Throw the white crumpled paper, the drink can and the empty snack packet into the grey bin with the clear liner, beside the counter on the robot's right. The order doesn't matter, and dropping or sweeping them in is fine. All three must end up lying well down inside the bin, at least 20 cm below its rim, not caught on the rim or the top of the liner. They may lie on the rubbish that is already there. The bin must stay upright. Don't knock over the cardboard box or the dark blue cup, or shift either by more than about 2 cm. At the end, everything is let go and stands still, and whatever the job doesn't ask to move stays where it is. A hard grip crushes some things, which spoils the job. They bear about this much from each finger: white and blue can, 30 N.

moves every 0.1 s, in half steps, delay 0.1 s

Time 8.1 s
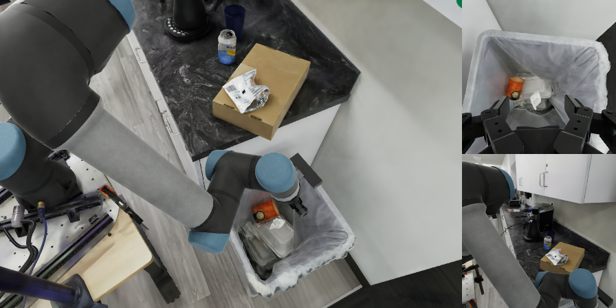C559 R545696330530594518553500415076

R498504502
hold
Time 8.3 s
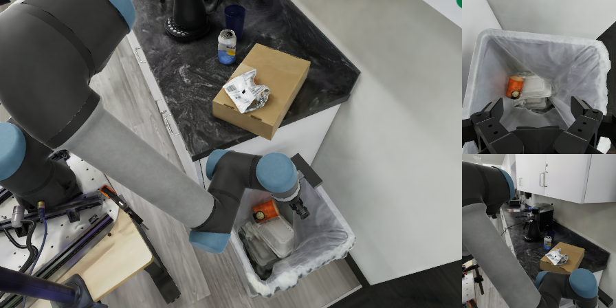C559 R545696330529594518553500415085

R498504502
hold
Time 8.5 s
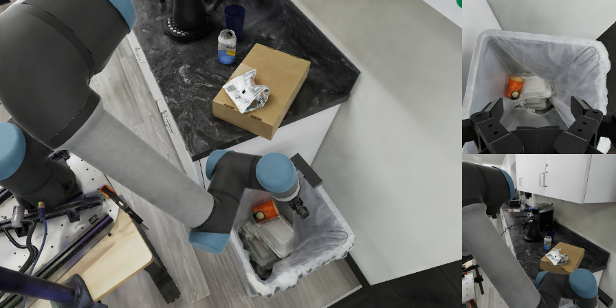C559 R545697330529594518553500415085

hold
hold
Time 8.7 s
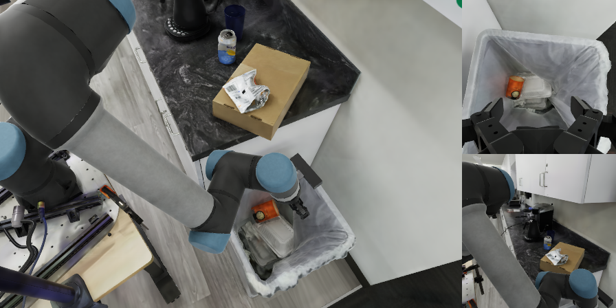C559 R545697330529594518553500415085

hold
R489488517
R479474534502498498500
R460448567502496496500
